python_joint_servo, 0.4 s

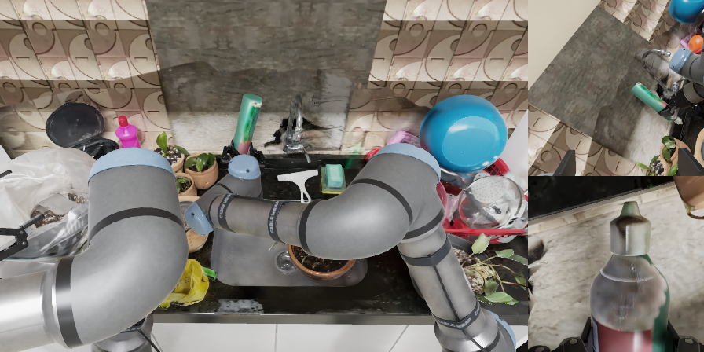R joints -38 -130 -81 -154 -45 19, 738 124 184, 99 13 -5, -11 95 28, 58. L joints 18 -73 -102 -177 52 230, 263 460 482, 82 -55 -11, -39 -42 -82, 87. Camera -155 46 957, 70 0 -72, 1 -100 0
right.servo_j([-0.657, -2.264, -1.410, -2.689, -0.787, 0.332])
right.gripper.move(0.058)
left.servo_j([0.314, -1.267, -1.784, -3.092, 0.906, 4.014])
left.gripper.move(0.087)

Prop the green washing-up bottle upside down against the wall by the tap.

right.servo_j([-0.665, -2.333, -1.367, -2.690, -0.718, 0.070])
right.gripper.move(0.018)
left.gripper.move(0.088)
